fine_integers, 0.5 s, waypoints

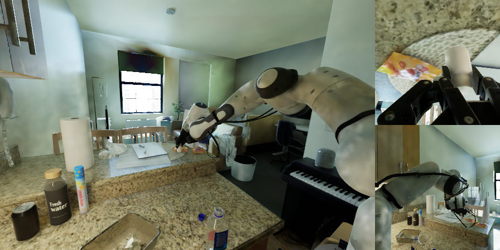R 851 30 204, 53 9 -84, -19 98 -1, 33. Camera -10 465 540, 85 -49 -19, -49 -87 3
85067,2996,20437,-2435,25576,552,3260

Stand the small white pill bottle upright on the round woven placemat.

91071,-609,16437,-281,25729,4,4
